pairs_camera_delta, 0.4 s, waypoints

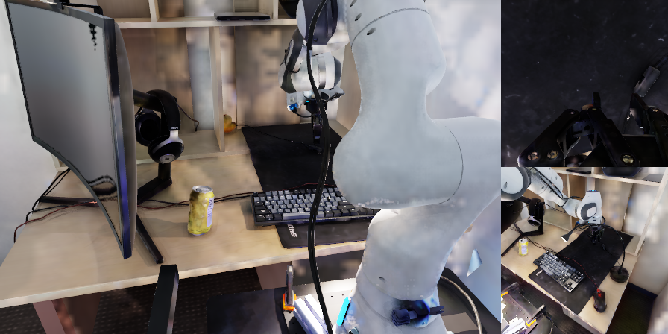R 240 -106 1210, 10 83 55, 9 -56 83, 39. Camera 579, 0 -88 -47

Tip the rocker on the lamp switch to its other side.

position x=+10 y=-6 z=+46 rotation rx=+5.6 ry=+9.0 rz=+8.7
